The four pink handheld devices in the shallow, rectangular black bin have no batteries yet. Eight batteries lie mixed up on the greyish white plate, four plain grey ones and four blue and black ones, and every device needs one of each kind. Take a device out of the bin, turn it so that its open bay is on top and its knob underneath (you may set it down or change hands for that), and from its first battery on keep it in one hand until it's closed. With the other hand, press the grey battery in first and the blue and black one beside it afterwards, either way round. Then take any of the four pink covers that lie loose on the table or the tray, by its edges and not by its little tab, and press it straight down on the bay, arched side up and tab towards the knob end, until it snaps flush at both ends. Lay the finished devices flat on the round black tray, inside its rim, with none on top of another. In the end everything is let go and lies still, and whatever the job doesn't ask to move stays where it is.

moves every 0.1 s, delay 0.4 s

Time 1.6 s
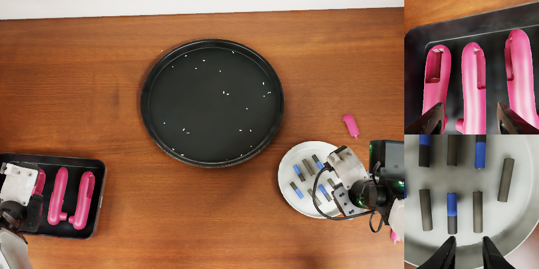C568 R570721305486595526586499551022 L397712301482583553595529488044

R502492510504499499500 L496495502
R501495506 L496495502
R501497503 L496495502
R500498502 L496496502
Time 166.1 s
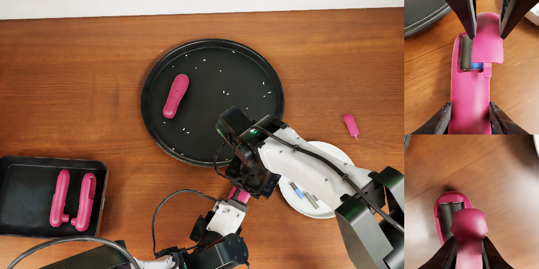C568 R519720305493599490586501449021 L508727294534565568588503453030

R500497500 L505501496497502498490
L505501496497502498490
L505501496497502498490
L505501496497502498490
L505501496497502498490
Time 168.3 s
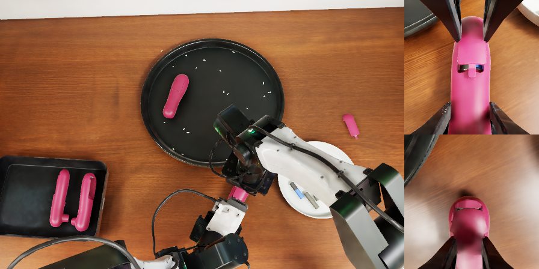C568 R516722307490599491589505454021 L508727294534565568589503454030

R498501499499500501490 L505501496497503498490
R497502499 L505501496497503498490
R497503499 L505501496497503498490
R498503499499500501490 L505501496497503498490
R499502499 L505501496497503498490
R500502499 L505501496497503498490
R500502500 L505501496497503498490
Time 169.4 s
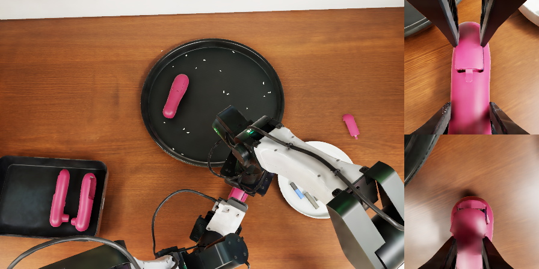C568 R515724307488599490589506455021 L508727294534565568589502454030

R501502499 L505501496497503498490
L505501496497503498490
L505501496497503498490
L505501496497503498490
L505501496498503498490
L505501496498502498490
L504502496497502499490
L504502496497503499490
L505501496498503498490
L505501496498503498490
L505501496497503499490
L504502496497503499490
L505501496498503498490
L505501496498503498490
L505502496498503499490
L504502496497503499490
L504502496497503499490
L505501496498503498490
R503501498499500499490 L505501496498503498490
R506501498499500497490 L505502496498503499490
R506501498 L504502496497503499490
R505501498 L504502496497503499490
R504501498 L505501496498503499490
R504501498 L505501496498503499490
R504501498 L505501496498503499490
R504501498 L505501496498503499490
R503500499 L505501496498503498490
R502500499 L505501496498503499490
R502500499 L504502496498503499490
L505501496498503499490
L505501496498503499490
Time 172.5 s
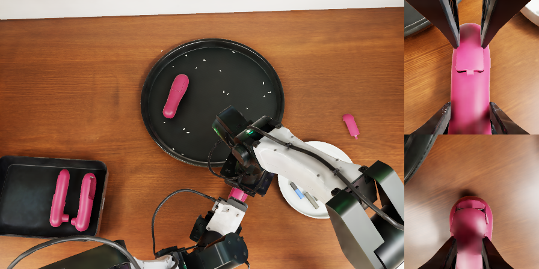C568 R516724307490599490589505455021 L508727294534565568589502454030

R504508495497500498490 L505501496498503499490
R506516490495500496490 L505501496498503499490
R508523485492499495490 L505501496498503499490
R510530480490499493490 L505501496498502498490
R511527480491499494490 L504501496498502498490
R511527480491499494490 L504501496498502498490
R509526481491499494490 L504501496498502498490
R509525482491499494490 L504501496498502498490
R510525482491499494490 L504501496497502498490
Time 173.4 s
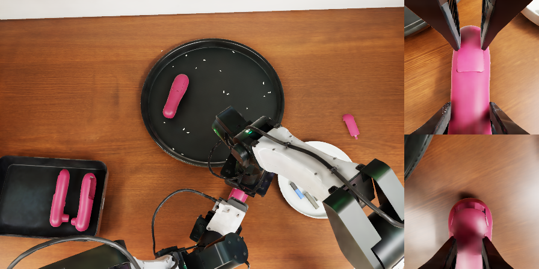C568 R516725307490599489589504455021 L509727294534565568588503453030

R510526481491499494490 L504501496497502498490
R510526481491499494490 L505501496498502498490
R510526481491499494490 L505501496498502498490
R512532476491499492490 L504501496498502498490
R514540470490498489490 L504501496498502498490
R514539470490498489490 L504501496498502498490
R515538470490498489490 L504501496498502498490
R514536470490499491490 L504501496498502498490
R514536470490499491490 L504501496497502498490
R514537470489499491490 L504501496497502498490
R514536470489499491490 L504501496498502498490
R514536470489498491490 L505501496498502498490
R514536470489499491490 L504501496498502498490
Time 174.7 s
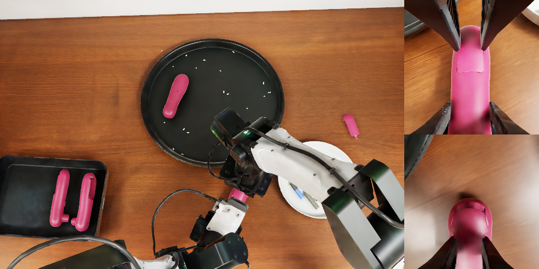C568 R516725307491599490589504455021 L509727294534565568588503453030

R504508491498500498490 L504501496498502498490
R494480512508501504490 L504501496498502498490
R497481507507501503514 L504501496498502498490
R501482503507500501509 L504501496498502498490
R501476505509500502505 L504501496497502498490
R497468508510500504500 L504501496497502498490
R498469510510501505500 L504501496498502498490
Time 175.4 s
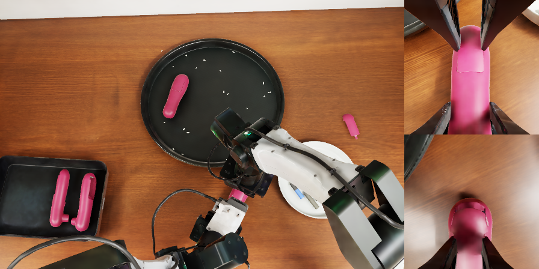C568 R516725307491599491589504455023 L509727294534565568588503453030

R497473511509501506500 L505501496498502498490
R496481510507501505500 L504501496498502498490
R495487508505500504500 L504501496498502498490
R494492507503500504481 L504501496498502498490
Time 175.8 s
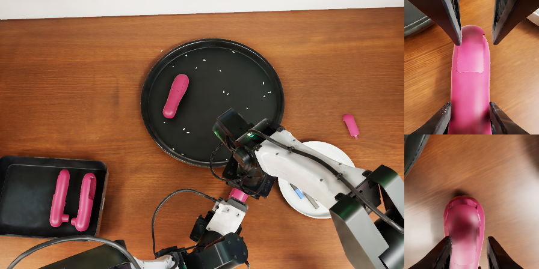C568 R517721307492600494589504455029 L509727294534565568588502453030

R493497505502500503481 L504501496497502498490
R493502504501500503490 L504501496497502499490
R493506504500500502500 L505501496498502498490
R493505504 L505501497498502498490
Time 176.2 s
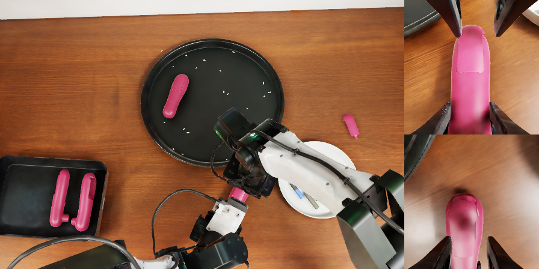C568 R518721307492600495589505455020 L509727294534565568588502453030

R492502505501500503500 L504501496498502498490
R495509500498500502500 L504501496498502498490
R498518493495500499500 L504501496498502498490
R501525487493499498500 L504501496497502499490
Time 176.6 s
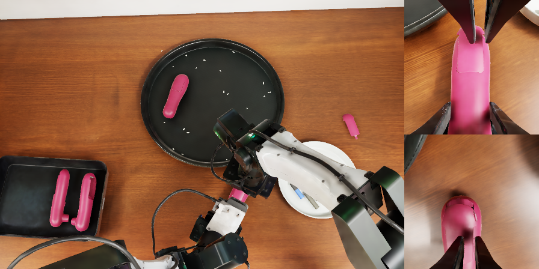C568 R518723306493600493589503455010 L509727294534565568588502453030

R504530483491499497500 L504502496497502499490
R504530483491499497500 L505501497498502498490
R504529483491499497500 L504501496498502498490
R504529484491499497500 L504501496498502498490
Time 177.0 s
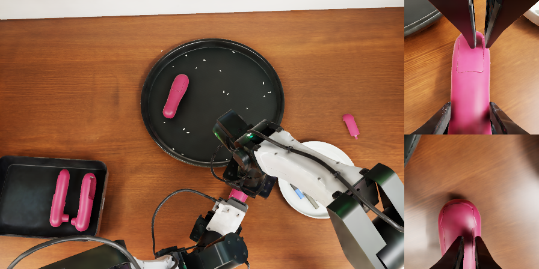C568 R518724306494599492589502455010 L509727294534565568588502453030

R504528485491499496500 L504501496498502499490
R505528484492499496500 L504501496498502499490
R504528484492499496500 L504501496498502498490
R505529484491499496500 L504501496498502498490
R504529484491499497500 L504501496498502498490
R504528484492499497500 L504501496498502499490
R500501500499500501500 L504501496498502499490
R496474516505501504500 L504501496498502498490
R498472511503501503500 L504501497498502498490
R498470508501500502500 L504501496498502498490
R494476511504499503500 L504501496498502499490
R491483512505499505500 L504501496498502499490
R490486513506500505500 L504501496498502498490
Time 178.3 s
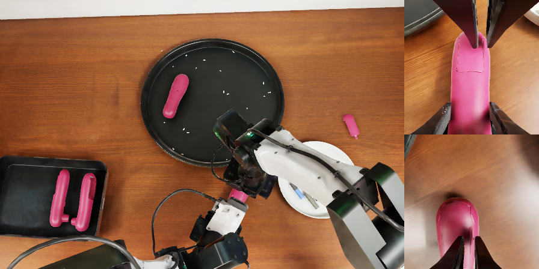C568 R519723305496599488589498455010 L509727294534565568588502453030

R490485513506500505500 L504501497498502498490
R490485513506500505500 L504501496498502499490
R490485513506500505500 L504501496498502499490
R512481511512480506500 L504501496498502498490
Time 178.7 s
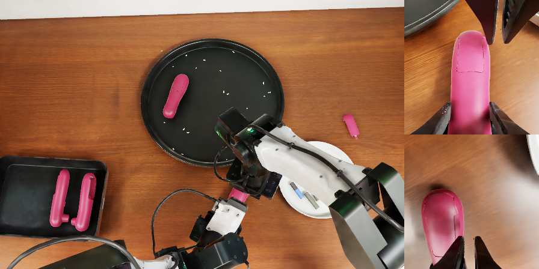C568 R521721304498599485589495455010 L509727294534565568588502453031

R534477510519460507500 L504501497498502498490
R555476505525448506500 L506481497498502498490
R563478502527444505500 L507462498498502497490
R562486501528448501500 L509465499499501495490
R560491501528451499500 L517471504502500491490
R551496502525460496500 L521474508504500489490
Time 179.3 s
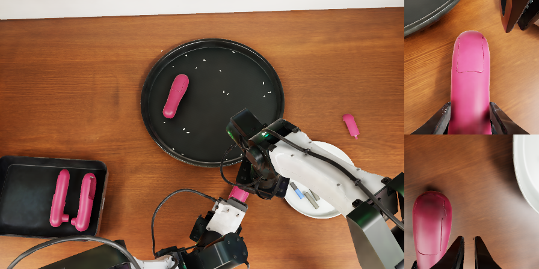C568 R530719304494600497598505478010 L508727294533566567588504453031

R543499502522468495500 L521473510505499489490
R527507504514476496506 L521473509505499489490
R516514505506483497506 L521473509505499489490
R504514506501488499500 L523456519505501488490
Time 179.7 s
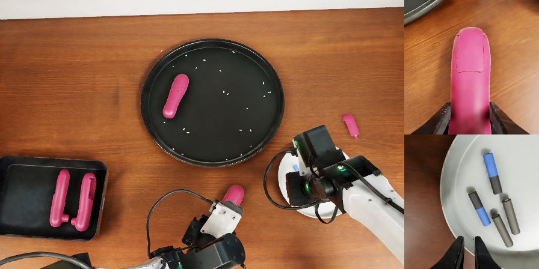C568 R552717305489597522597506522010 L504727290530572562587506451031

R499514504498492501500 L526439529506503487490
R496507503500495502500 L516442548505501490490
R495501503501497503500 L505457559504499494490
R495498503502498503500 L493473570504497497490
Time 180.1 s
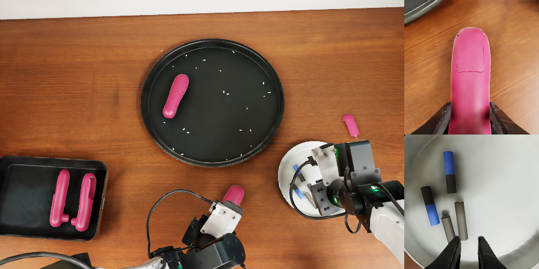C568 R561721306490595528592498538015 L504726291530573562587505451030

R496498503502498503500 L490480575504497498490
R496498503502499503500 L489482581505497497490
R496497503502499503500 L490480584506497497490
R496498502502499503500 L489482585507497497490
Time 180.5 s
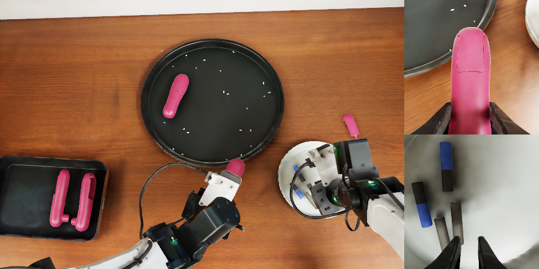C568 R561723306490596526591499541015 L502715308530571564591500458030

R497498502 L488484584508496497490
R499498501 L490490575508497497490
R500498501 L491495567507497497490
L496502550506498498490
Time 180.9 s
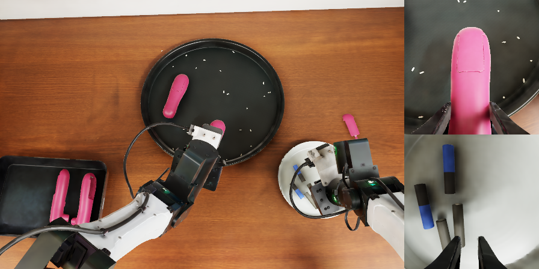C568 R560723306488596527591500542015 L494716333522572566595500468030

L499506539506499498490
R500498501 L503506523506501499490
L503504514506501499490
L505491513507501499490
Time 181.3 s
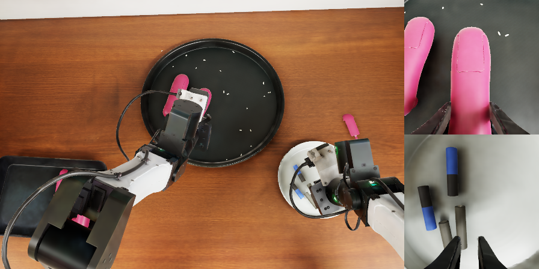C568 R560723306487595527591501542015 L488721352518571568597499475030

L505487512506501499490
L504486511505501499490
L504486510505501499490
L504486511505501499490
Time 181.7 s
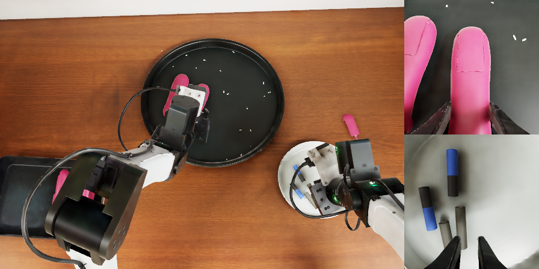C568 R560723307487595527591501542015 L488726356518570569597499476030

L504486511505501499490
L503496507504501500490
L502506504502501500490
L502509503
L501510502501501500490
L501509502
L501507502501501501490
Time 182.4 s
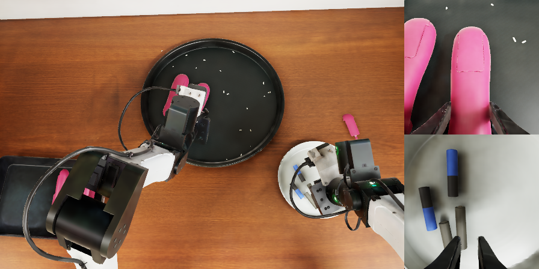C568 R560723307487595527591501542015 L489726356519568570597499475030

L501504502
L501502503501501501490
L501502502500501501525
L501502502500501501525
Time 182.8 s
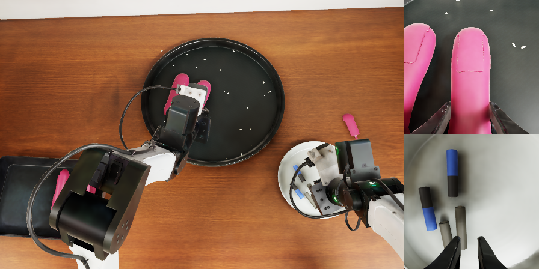C568 R560723307487595527591501542015 L489726358519566572597498475030

L501501502501501500516
L501500503
L501500503
L501500502
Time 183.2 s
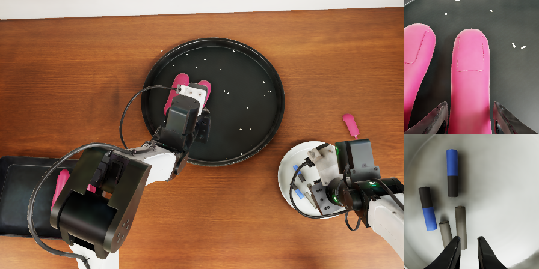C568 R560723307487595527591501542015 L489726358519567572597499475054

L500498502
L500497502
L500498502
L500499501
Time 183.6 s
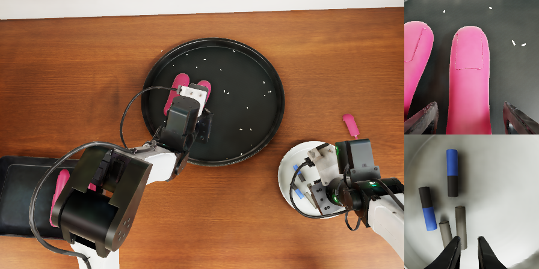C568 R560723307487595527591501542015 L489727358520567572597499474054

hold
hold
hold
hold
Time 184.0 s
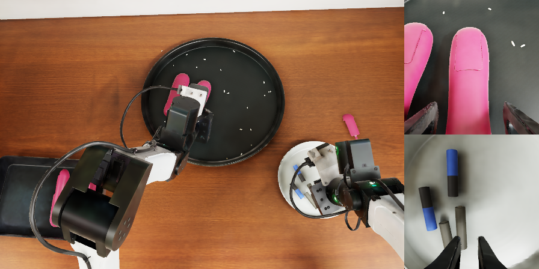C568 R560723307487595527591501542015 L489727358520566572597499474054

L502480507503499499500
L504461513506499498500
L508442509506502497500
L511424503508504495500
L491437485504504494500
L469461468499503493500
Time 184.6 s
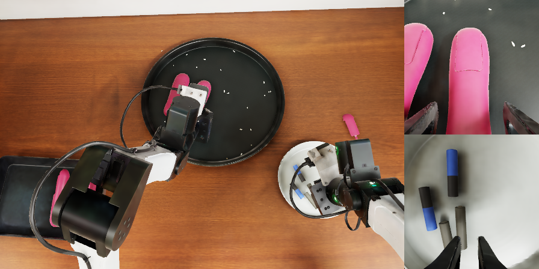C568 R560723307487595527591501542015 L489727358520567571597499474054

L447480454494502494500
L441488447492503494500
L443483449495505493500
L445480451498506493500
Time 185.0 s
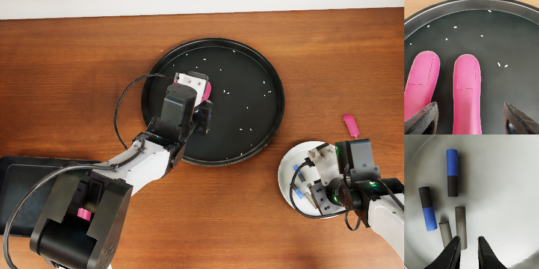C568 R560723307487595527591501542015 L486710355524565572596495472054

L445485451499507495500
L445490451499508496500
L441487457501508499495
L437483463503508501495
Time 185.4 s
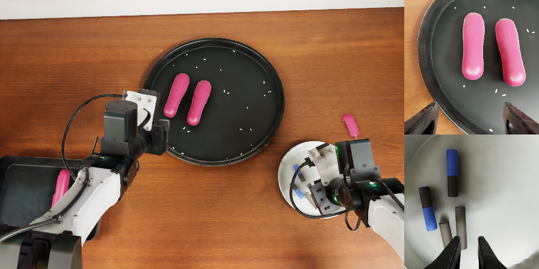C568 R560723307487595527591501542015 L461707339525571566597487478054

L435491462500506500500
L432495463499505500500
L438505463497503498500
L445510463496503497500
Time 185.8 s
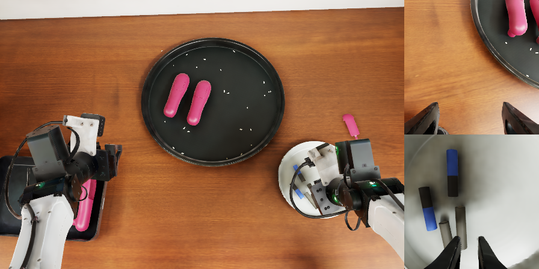C568 R560723307487595527591501542015 L436708322526576559597480484050

R500508496499498500500 L461510469497503496494
R500516491497496500500 L472511474498502495494
R499516492497496500500 L486510484500503497500
R497512495498496500500 L492508493502503499500
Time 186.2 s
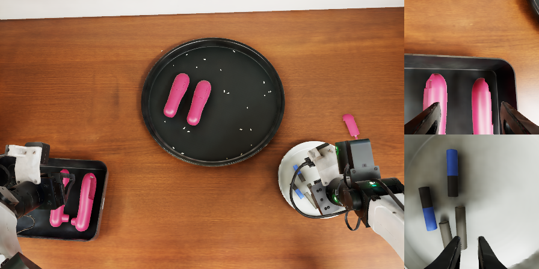C568 R560723307487595527591501542015 L414711306529581552595470494050

R497507498499497500500 L497502500503503500500
R498505498498498501500 L499498502503502500500
R499505497 L500496503503501500500
R498505497498498501500 L500495504
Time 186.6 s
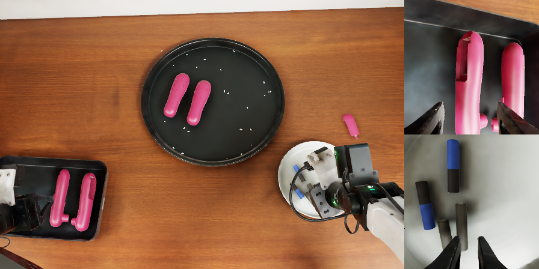C568 R560726306487595528590500544015 L406716298533581548594465496044

R497504497498498501500 L500495504
R497504497497498501500 L501495504
R498504498 L500495503
R499502499 L500496502
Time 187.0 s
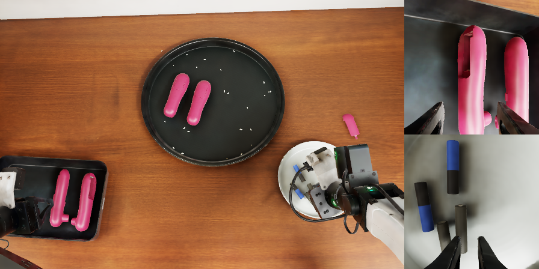C568 R560726306486595528590499545015 L406717298533581548594465495044

L499497502
L500498501
hold
R500499501
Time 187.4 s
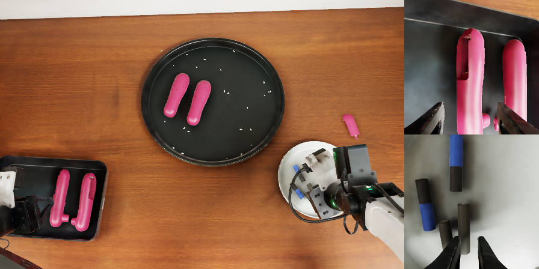C568 R560727305485596526589501546015 L406716299534580550593464494044

R500498502
R500498502
R500498502
R500498503
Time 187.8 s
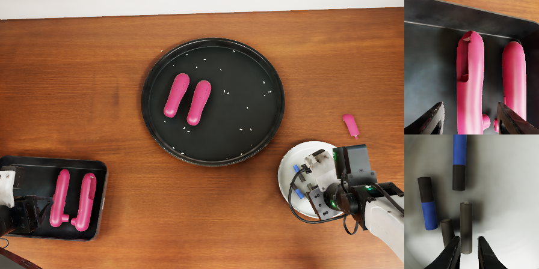C568 R559728305485596525589502546015 L406716299534580550593464494044

R500498503
R500498503
R500498503
R500498502
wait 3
L511515502498500498500
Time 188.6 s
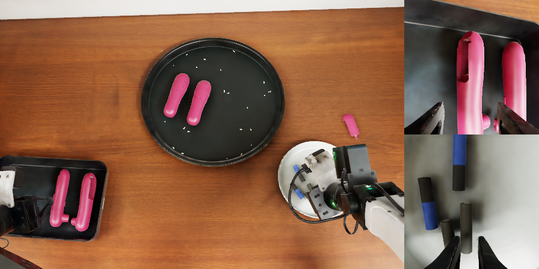C568 R559727305485596525589502546015 L406716299533580550593465494044

L523531504496500497500
R501504500499501499500 L528538502495500496500
R503508500498501498500 L528539498494500494500
R503510500498501498500 L517532496495499495500
R502509501 L515529494495499495500
R502506501 L511522494495499496500
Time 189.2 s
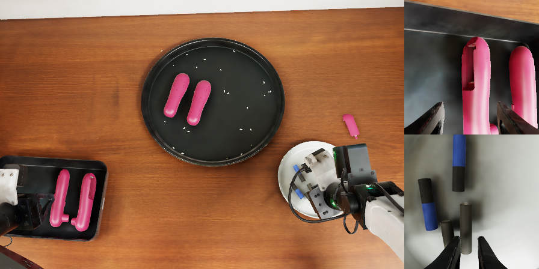C568 R559727305485596525589502546015 L408720302531580552595468492044

R502505500 L509517494496499497500
R502504499 L507512495496499497500
R502504498 L506510495496499497500
R502503499 L506510495496500497500
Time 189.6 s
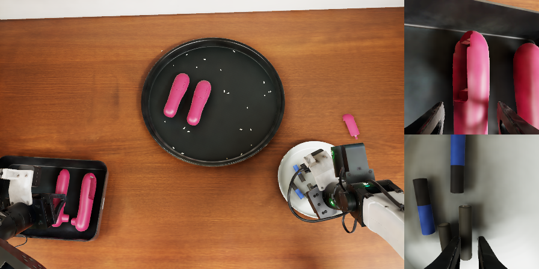C568 R559729305485596524589502546015 L409726303530580552595469492044

R502503499 L507510495496500497500
R502503498 L506510495496500497500
R501503497 L506510495496500497500
R501503497 L506510495496500497475
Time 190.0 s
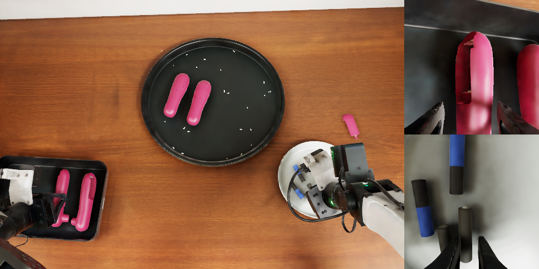C568 R559730306485596524589502546015 L409726303529580553595470493044

R501503497 L506510495496500497475
R500503496 L506509495496500498488
R500503496 L506509496497500498491
R500502496 L506509496497500498491
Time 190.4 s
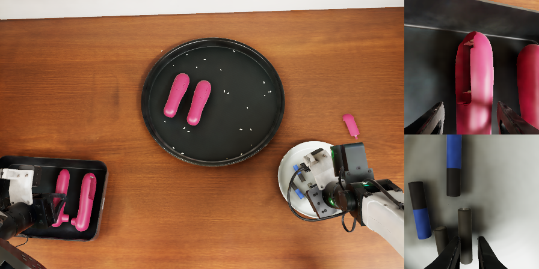C568 R560730306486596525589501546015 L409726303530580553595470493031

R500502497 L506509496497500498491
L506508495497500498490
L506508495497500498490
L506508496497500498490
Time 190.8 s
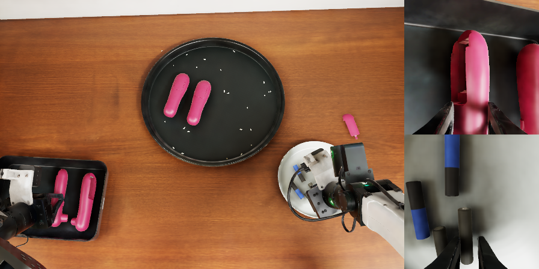C568 R560730306486596524589501546015 L409726303530580553595469493028

L506508496497500498490
L506508495497500498490
L505508495497500498490
L505508496497500498490
L506508496497500498490
L504489497497500499490
L502469498498500500490
L501473499499500501490
L492479506503500505490
L492488506503500504490
